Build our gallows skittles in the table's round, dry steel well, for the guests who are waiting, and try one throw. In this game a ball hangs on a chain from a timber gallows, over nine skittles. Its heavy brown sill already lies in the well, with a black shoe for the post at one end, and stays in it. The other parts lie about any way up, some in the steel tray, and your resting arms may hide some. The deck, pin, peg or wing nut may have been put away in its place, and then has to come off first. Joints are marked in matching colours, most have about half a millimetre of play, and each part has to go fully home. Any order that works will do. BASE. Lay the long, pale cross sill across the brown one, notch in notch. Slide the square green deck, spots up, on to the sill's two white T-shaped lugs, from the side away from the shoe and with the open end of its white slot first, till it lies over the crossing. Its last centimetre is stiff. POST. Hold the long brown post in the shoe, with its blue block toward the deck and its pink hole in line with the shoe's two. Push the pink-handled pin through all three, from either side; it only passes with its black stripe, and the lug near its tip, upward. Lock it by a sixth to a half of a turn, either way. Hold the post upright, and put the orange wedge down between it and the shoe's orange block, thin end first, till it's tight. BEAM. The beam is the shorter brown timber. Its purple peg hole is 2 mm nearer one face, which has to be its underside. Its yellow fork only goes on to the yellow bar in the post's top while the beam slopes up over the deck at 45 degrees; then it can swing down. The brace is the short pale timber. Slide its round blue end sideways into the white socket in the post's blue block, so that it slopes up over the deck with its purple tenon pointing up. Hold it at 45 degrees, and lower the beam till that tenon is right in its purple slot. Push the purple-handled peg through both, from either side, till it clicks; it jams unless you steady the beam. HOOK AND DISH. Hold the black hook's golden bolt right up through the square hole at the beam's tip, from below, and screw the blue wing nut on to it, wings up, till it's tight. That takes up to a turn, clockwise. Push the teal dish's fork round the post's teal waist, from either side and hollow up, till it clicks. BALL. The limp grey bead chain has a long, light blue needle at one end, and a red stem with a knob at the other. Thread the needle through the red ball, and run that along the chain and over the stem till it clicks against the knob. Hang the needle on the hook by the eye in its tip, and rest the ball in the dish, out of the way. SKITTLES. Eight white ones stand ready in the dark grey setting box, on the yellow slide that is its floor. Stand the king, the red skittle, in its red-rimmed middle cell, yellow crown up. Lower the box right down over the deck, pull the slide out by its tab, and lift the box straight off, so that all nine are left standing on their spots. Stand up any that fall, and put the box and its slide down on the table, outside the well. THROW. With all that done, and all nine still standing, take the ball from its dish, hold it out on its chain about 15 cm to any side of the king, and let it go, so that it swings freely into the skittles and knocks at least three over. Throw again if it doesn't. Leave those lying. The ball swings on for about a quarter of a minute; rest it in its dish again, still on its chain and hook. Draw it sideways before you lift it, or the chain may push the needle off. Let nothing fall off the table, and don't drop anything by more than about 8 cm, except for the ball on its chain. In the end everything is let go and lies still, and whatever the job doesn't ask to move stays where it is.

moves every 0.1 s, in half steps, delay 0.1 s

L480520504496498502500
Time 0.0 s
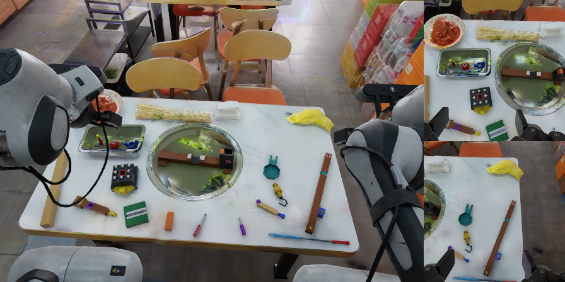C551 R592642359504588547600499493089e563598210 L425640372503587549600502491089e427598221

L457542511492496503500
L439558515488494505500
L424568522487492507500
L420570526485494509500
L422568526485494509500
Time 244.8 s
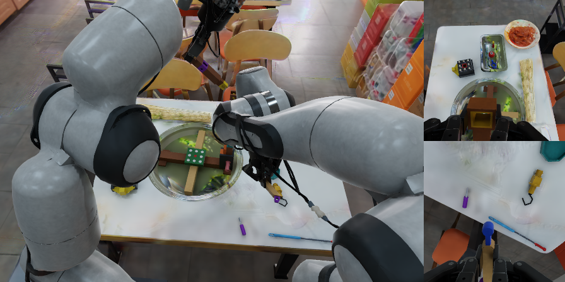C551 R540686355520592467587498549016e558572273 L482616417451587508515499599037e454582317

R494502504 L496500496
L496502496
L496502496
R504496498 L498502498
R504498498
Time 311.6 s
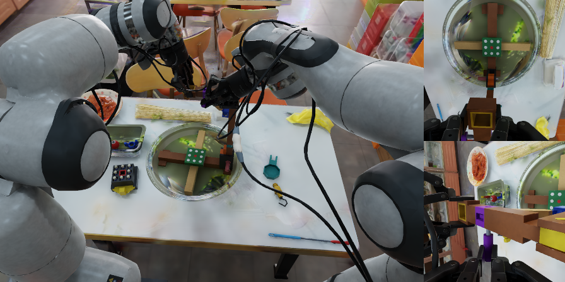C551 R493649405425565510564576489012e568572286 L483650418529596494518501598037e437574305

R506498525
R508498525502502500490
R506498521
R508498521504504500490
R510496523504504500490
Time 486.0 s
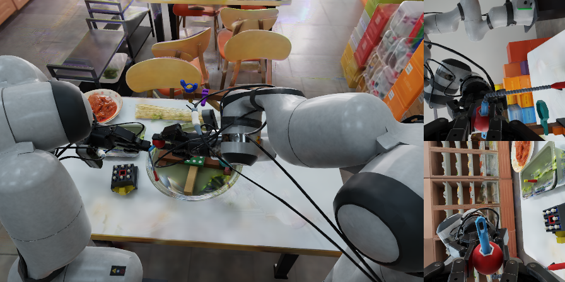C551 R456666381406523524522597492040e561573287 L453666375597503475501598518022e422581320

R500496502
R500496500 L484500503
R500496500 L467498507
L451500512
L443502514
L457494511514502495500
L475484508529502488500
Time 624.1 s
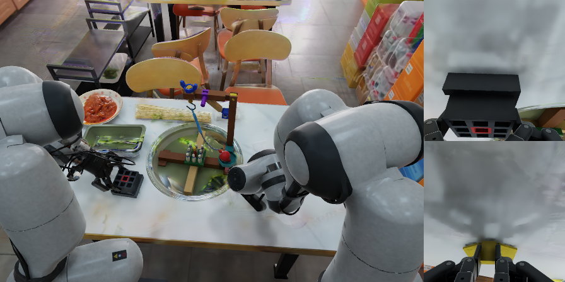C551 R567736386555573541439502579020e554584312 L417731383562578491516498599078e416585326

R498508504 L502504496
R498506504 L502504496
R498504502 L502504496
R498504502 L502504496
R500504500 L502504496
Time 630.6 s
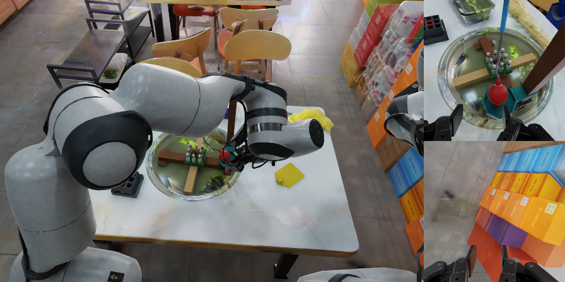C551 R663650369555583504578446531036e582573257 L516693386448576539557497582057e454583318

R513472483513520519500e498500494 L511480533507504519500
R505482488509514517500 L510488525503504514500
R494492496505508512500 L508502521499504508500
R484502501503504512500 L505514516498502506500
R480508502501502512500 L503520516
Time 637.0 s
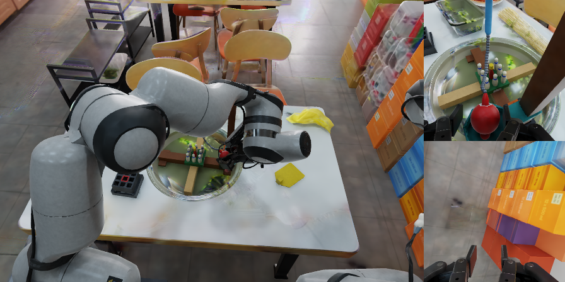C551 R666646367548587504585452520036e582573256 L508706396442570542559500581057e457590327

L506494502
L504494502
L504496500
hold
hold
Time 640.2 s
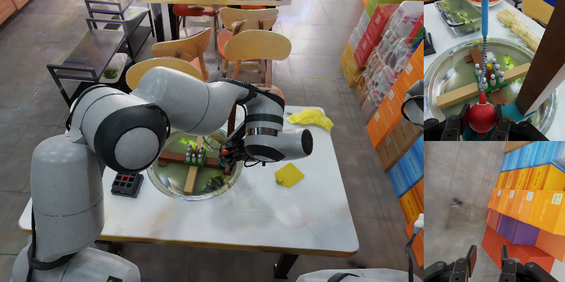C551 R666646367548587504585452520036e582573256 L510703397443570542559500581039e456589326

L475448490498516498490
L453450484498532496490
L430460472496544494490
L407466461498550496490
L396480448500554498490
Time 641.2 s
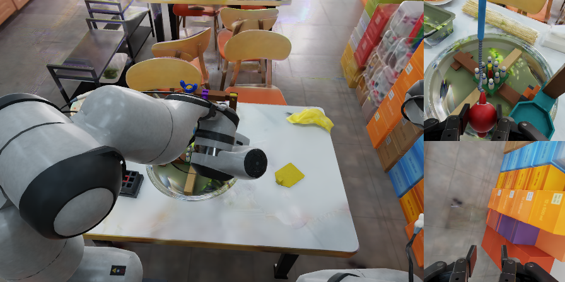C551 R666646367548587504585452520036e582573256 L495704387471576559590501543039e446574296

L477512484504516498490
L485510493504512496490
L489510493504512494490
L489512493504510494490
L489514491502508494490
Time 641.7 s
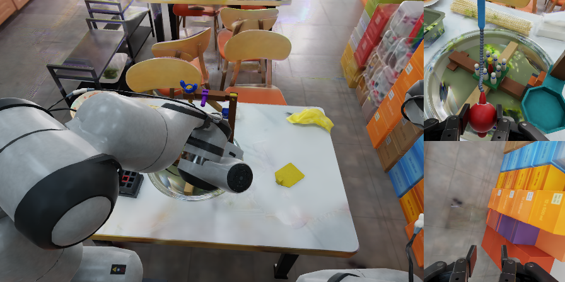C551 R666646367548587504585452520036e582573256 L493708385477575561594503533039e445573294

L491516489502506494490
L493518489503504492490
L495518490501504492490
L495516492501502492490
L494512494499500492490
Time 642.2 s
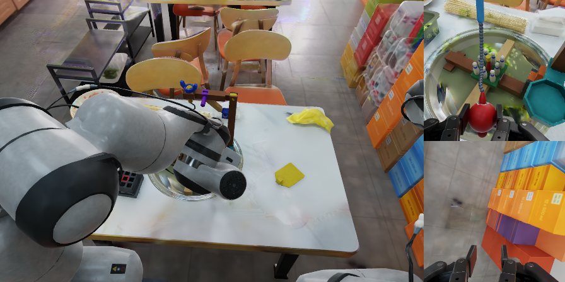C551 R666646367548587504585452520036e582573256 L492710384480575563596503528039e445573294

L494508496499498492490
L496506496501498492490
L496506496500498494490
L496506494500498494490
L496506494
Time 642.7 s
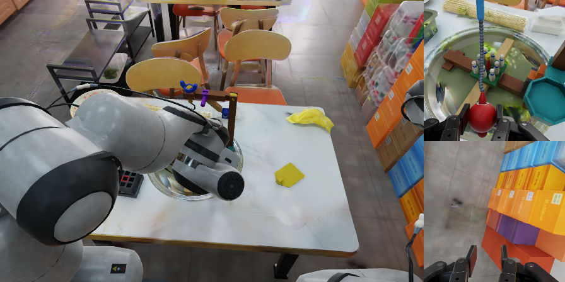C551 R666646367548587504585452520036e582573256 L492711384481575563596501528039e445573295

L496504496
hold
hold
hold
L500496502
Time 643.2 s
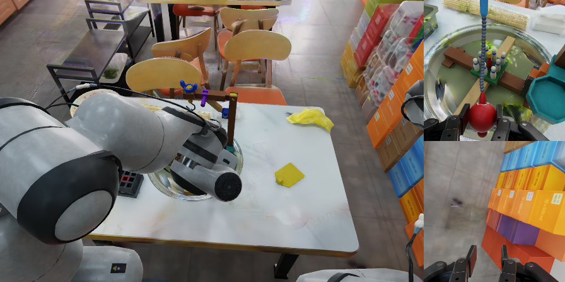C551 R666646367548587504585452520036e582573256 L492711383481576563596500529039e445573295

L500496502
L500496502
L500496502
L500496502
L500496502
L500496502
L500496502
L500496502
L500496502
L500496502
L500496500
L500496500
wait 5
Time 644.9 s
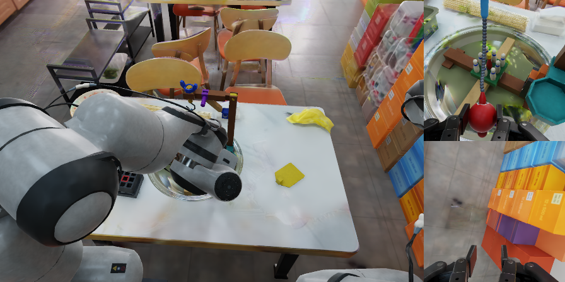C551 R666646367548587504585452520036e582573256 L492711384482575563596499529039e445573294

hold
hold
L500502498500500500524
L500502498500500500524
L500502498500500500524
L500502498500500500518
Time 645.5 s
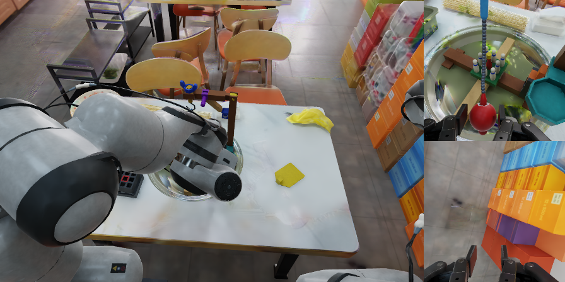C551 R666646367548587504585452520036e582573256 L492711384482575563596499529058e445573294

L500502498500500500505
hold
hold
hold
hold
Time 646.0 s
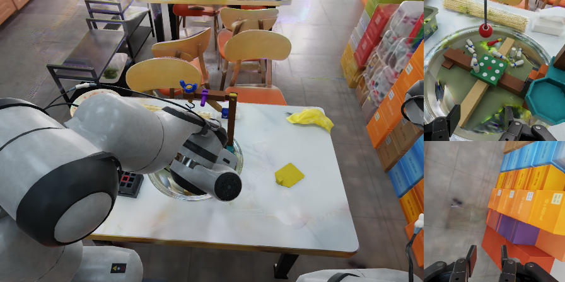C551 R666646367548587504585452520036e582573256 L492711383482575563596500529063e445573294

hold
hold
hold
L503488490
L508478481
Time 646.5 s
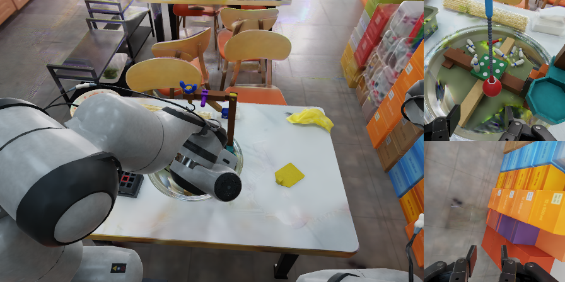C551 R666646367548587504585452520036e582573256 L492711383482575563596499528063e445573292

L508466473
L507456466
L502462474
L495472484
L493484491
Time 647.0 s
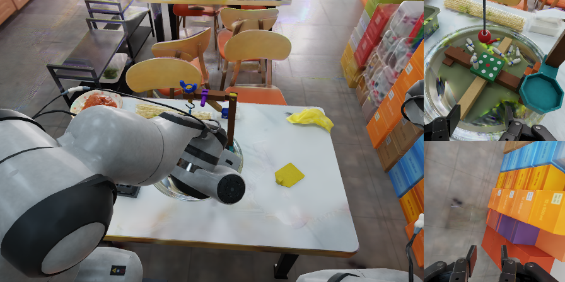C551 R666646367548587504585452520036e582573256 L494705379483574564596498529063e445572286

L492496493
L494502496494500504500
L498502496494500504500
hold
hold
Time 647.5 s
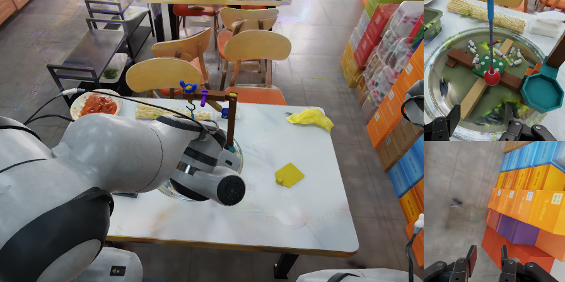C551 R666646367548587504585452520036e582573256 L493705378481575563596499529063e445572283

hold
hold
hold
L502498502
L502498502
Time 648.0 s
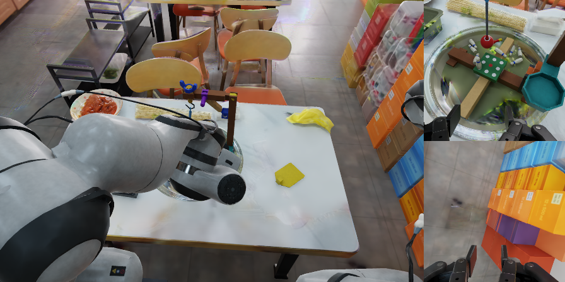C551 R666646367548587504585452520036e582573256 L493706378481576563596500529063e445572283

hold
hold
hold
hold
hold
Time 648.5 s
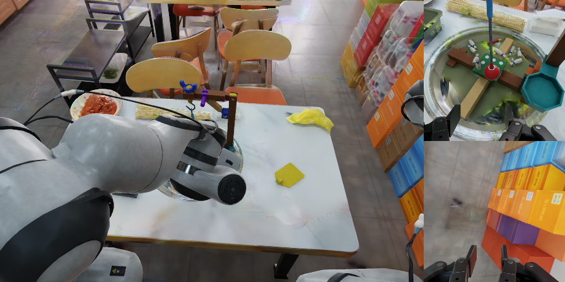C551 R666646367548587504585452520036e582573256 L493705378481576563596500528063e445572283

hold
hold
hold
hold
hold
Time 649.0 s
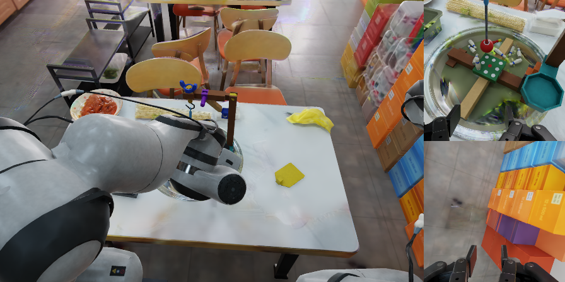C551 R666646367548587504585452520036e582573256 L493705378481576563596500529063e445572283

hold
hold
hold
hold
hold
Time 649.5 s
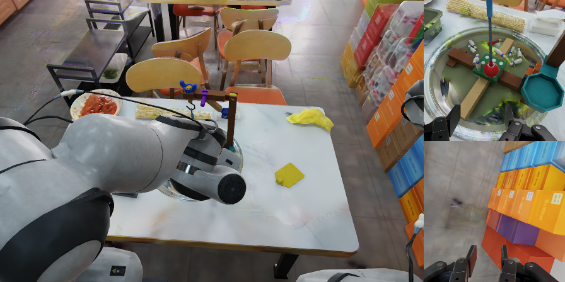C551 R666646367548587504585452520036e582573256 L493705378481575563596500529063e445572283

hold
hold
hold
hold
hold
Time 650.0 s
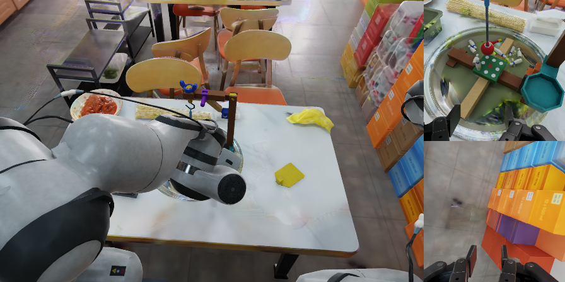C551 R666646367548587504585452520036e582573256 L493705378481575563596500529063e445572283

hold
hold
hold
hold
hold
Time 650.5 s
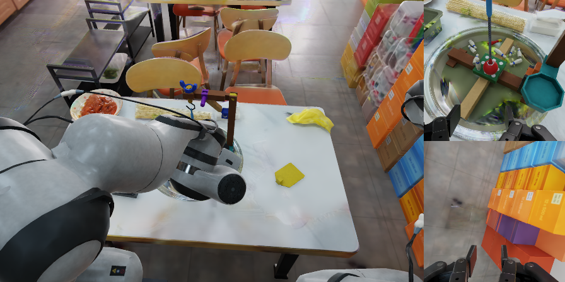C551 R666646367548587504585452520036e582573256 L493705378481575563596500529063e445572283

hold
hold
hold
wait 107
L493500517502514506500
L487502533503526514500
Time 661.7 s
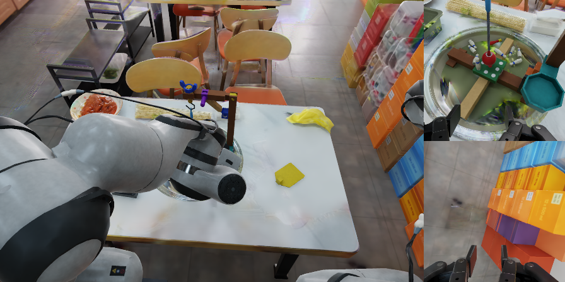C551 R666646367548587504585452520036e582573256 L493705379482575564596501527063e445572284

L480504545503536518500
L480510551500538520500
L482516551496542522494
L484520551494542524494
L484524551494544526495
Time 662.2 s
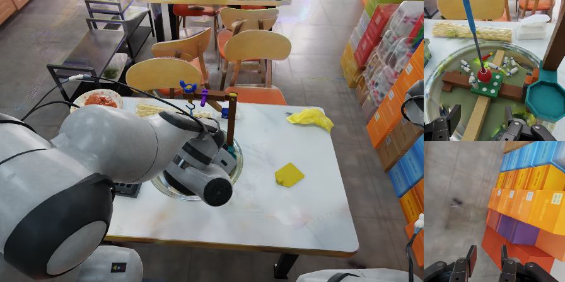C551 R666646367548587504585452520036e582573256 L489704388487568572599514504057e444572288

L484526551494546526500
L484528551494546526500
L482530551494546526500
L482532555494546526500
L481534557494546526500
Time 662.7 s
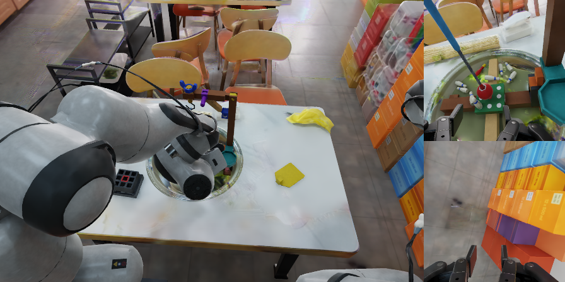C551 R666646367548587504585452520036e582573256 L484706398497565576593530478057e442573297

L482538555494542526500
L484540551492538523500
L489538541492532519500
L496540530493522513500
L498538520491514507500
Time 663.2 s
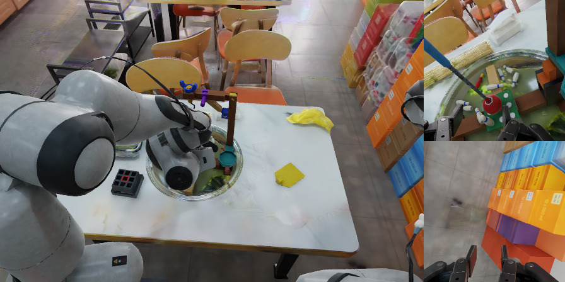C551 R666646367548587504585452520036e582573256 L481710408505564577581542460057e439575308

L501536514492510505500
L501532512494506506500
L499530512496504506500
L497530512496504504500
L495530510496504504500
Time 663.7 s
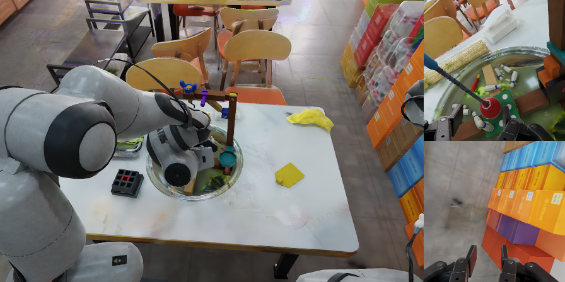C551 R666646367548587504585452520036e582573256 L482714411506565576580542457057e437578314

L495526508496504504500
L494522506496502504500
L496518502
L496514500
L494512500496502504500
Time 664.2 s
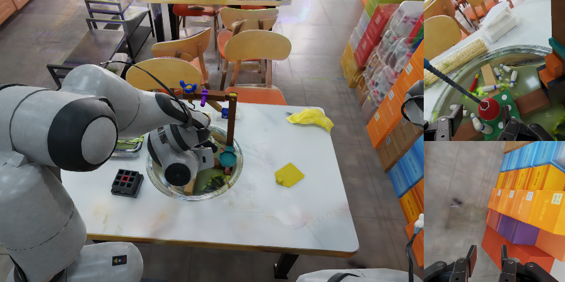C551 R666646367548587504585452520036e582573256 L482716412506565575580542457057e436579317

L494510500496502504500
L494510498
L496508498
L498506498
L500504498
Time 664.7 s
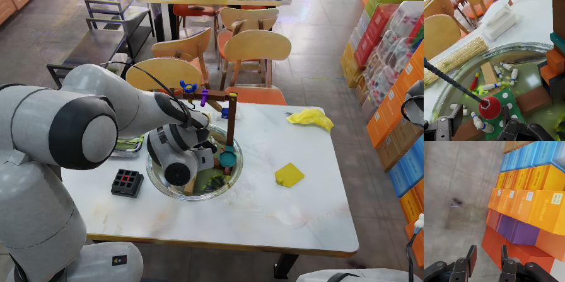C551 R666646367548587504585452520036e582573256 L481717412506566575579543456057e436579317

hold
hold
hold
hold
hold
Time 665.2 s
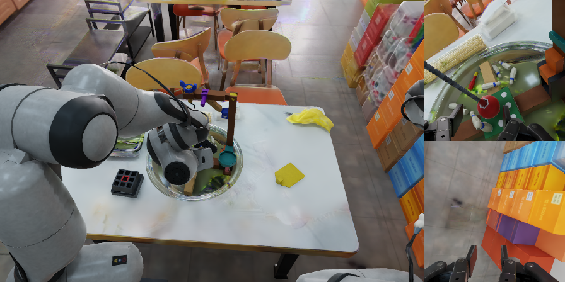C551 R666646367548587504585452520036e582573256 L481718412506567574579542455057e436580319

L498512506
L497524514
L498534520
L500540526
L502540526
L504534524
L507524519
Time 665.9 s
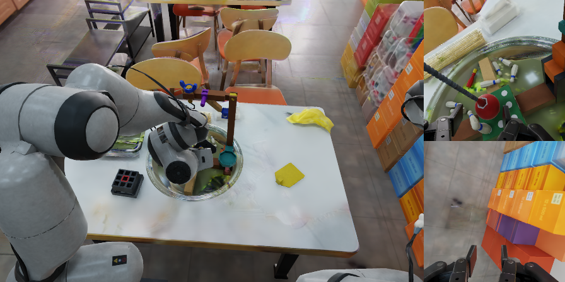C551 R666646367548587504585452520036e582573256 L480724415505568573580541456057e435583324

L507518519
L507514517506504500500
L505512516506504500500
L505514516506504500500
L505512514506504500500
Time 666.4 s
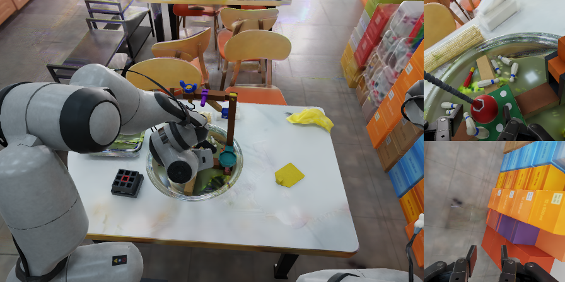C551 R666646367548587504585452520036e582573256 L481726417505568573579541456057e434585328

L505508512506504500500
L507504509
L508500507
L506498506506504500500
L506498504
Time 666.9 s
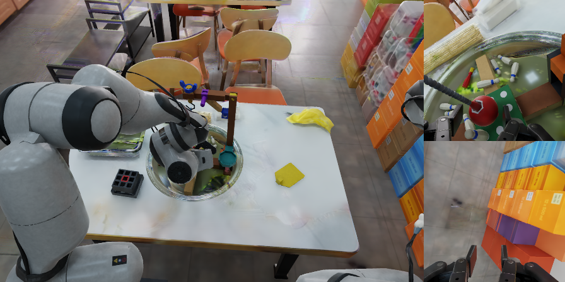C551 R666646367548587504585452520036e582573256 L480728418505568573578543455057e434586330

L506498502
L506498500
L506498498
L506498498
L504500498
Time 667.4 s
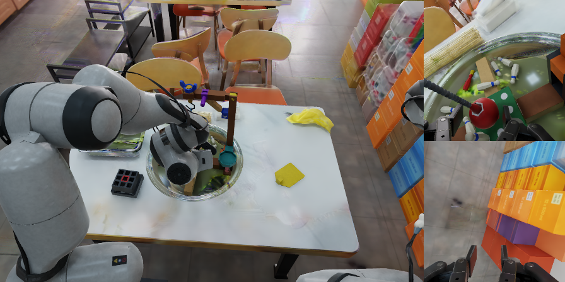C551 R666646367548587504585452520036e582573256 L481727418506567574578543455057e434587330

hold
hold
hold
hold
L498500500498498500460
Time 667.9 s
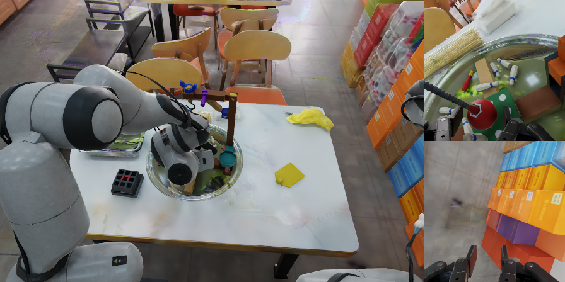C551 R666646367548587504585452520036e582573256 L482727418506566574579543455057e434587330

L498500500498498500460
L498500500498498500460
L498500500498498500460
L498500500498500500460
L498500500498500500460
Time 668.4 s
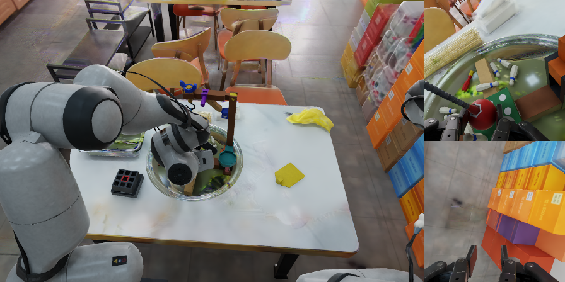C551 R666646367548587504585452520036e582573256 L482727418506566574579543455040e434587330

hold
hold
hold
hold
L509494491
L519490483
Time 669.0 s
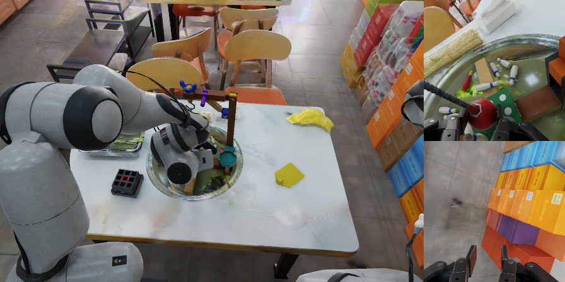C551 R666646367548587504585452520036e582573256 L482727418507567574579542455040e434586330

L526482476500498500490
L531474466
L530458450498496498490
L523442438496492496490
L512426427494488494490
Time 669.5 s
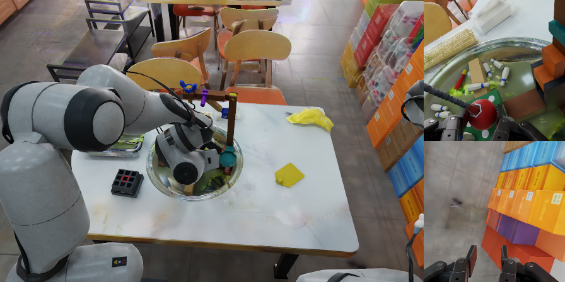C551 R666646367548587504585452520036e582573256 L488727414507570571583536457040e436585326

L502412424494486494490
L496404425493482491490
L492402425493478491490
L496404429491476489490
L499408432489474489490
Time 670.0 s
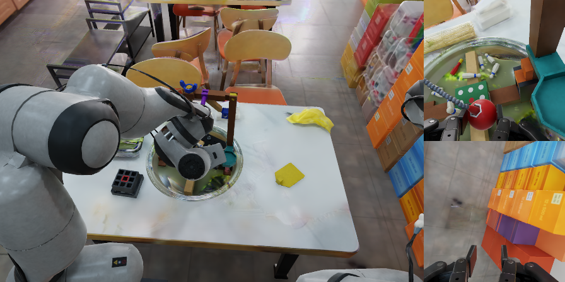C551 R666646367548587504585452520036e582573256 L492713401505578562593519468040e439577310

L511414437489472487490
L521420443487472487490
L536432455489472487490
L545442463489474489490
L530462472494484496490
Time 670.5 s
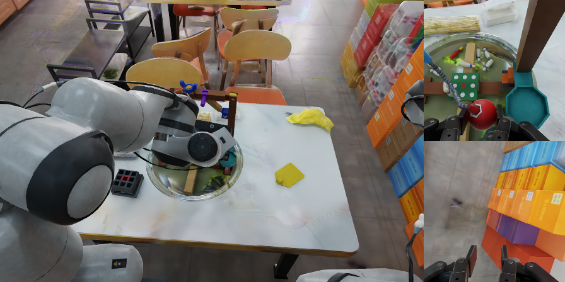C551 R666646367548587504585452520036e582573256 L501701394505584554599503486040e442573296

L529474482496490500490
L525484490496490502490
L526488498496492504490
L518488501498496506490
L520494506498498506490
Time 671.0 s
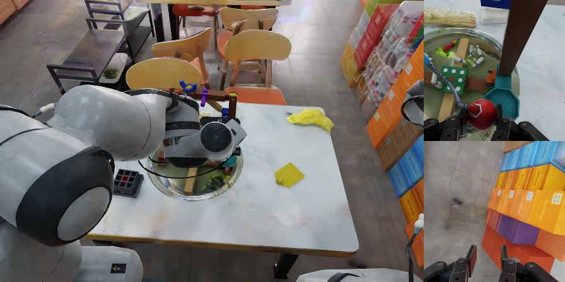C551 R666646367548587504585452520036e582573256 L507698393506586552600498493040e443572293

L517502507498500506490
L517506507497500508490
L519510508497500508490
L519510508496500506490
L519510508498500506490
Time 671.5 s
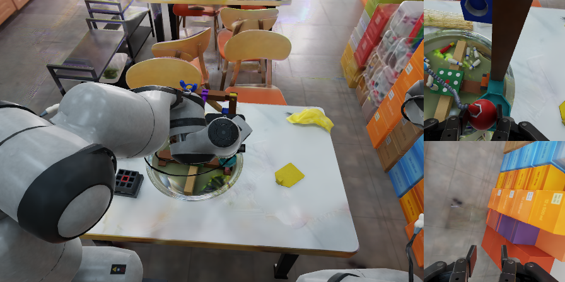C551 R666646367548587504585452520036e582573256 L511697394505586551600498493040e443573295

L517508507
L516508505498498506490
L510506503498498506490
L506506500
L500506498
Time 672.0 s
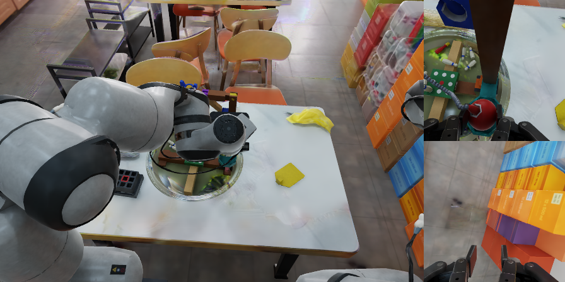C551 R666646367548587504585452520036e582573256 L513697396506586550600497493040e443573298

L498506496500500506490
L498506494500500506490
L498504494500500506490
L498504496
hold
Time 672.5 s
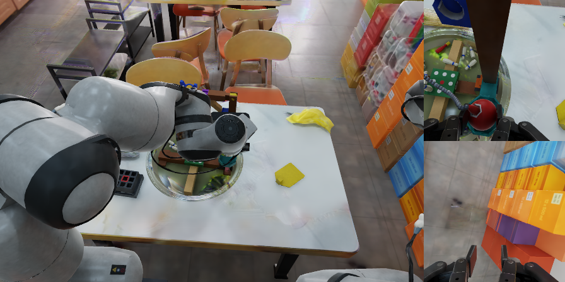C551 R666646367548587504585452520036e582573256 L513698395504587550600499493040e444574298

hold
hold
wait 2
L500510500
L502518500
L502518500
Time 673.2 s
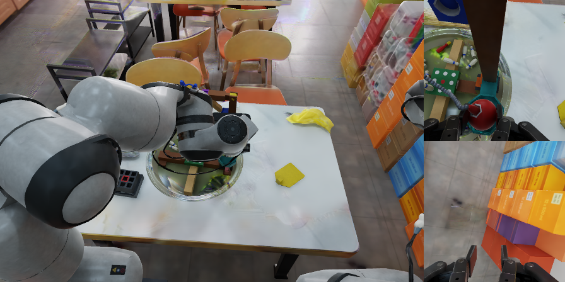C551 R666646367548587504585452520036e582573256 L513699395503587550600500494040e444574299

L502520500
L502520502
L502518504
L502518504
L502518504
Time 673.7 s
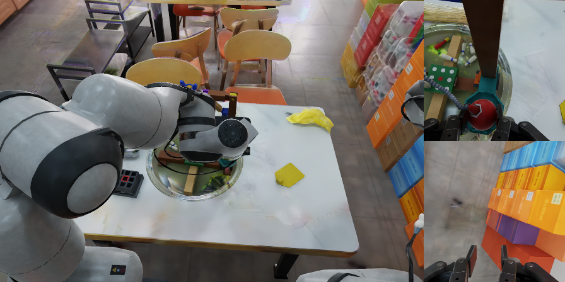C551 R666646367548587504585452520036e582573256 L514702395503587549600500494040e444575303

L502518504
L500514504
L500508504
L498504504
L498500504
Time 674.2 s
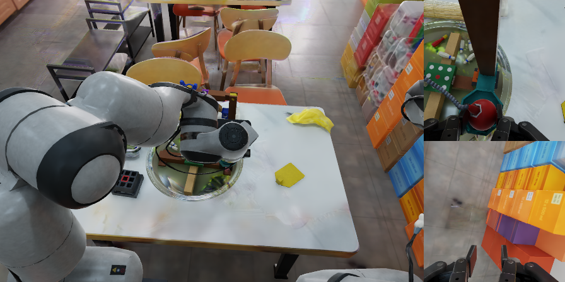C551 R666646367548587504585452520036e582573256 L514705395503587549600500494040e444575305

L498498504
L498498504
L498500504
hold
hold
